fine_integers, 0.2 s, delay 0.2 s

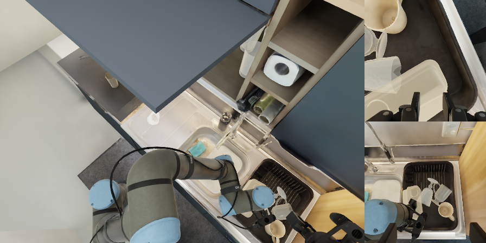R 375 -315 612, 46 2 -89, 0 -100 -1, 88. L 408 -229 196, 2 -13 -99, -90 43 -8, 31. Camera 133 -41 1290, 32 30 -90, 68 -73 0
37463,-31497,61222,-30373,-4,-7404,8759,40806,-22903,19590,16424,-26136,1859,3146

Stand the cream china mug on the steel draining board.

37463,-31497,61223,-30373,-4,-7404,8760,41059,-36634,15002,13308,-28577,1364,3156
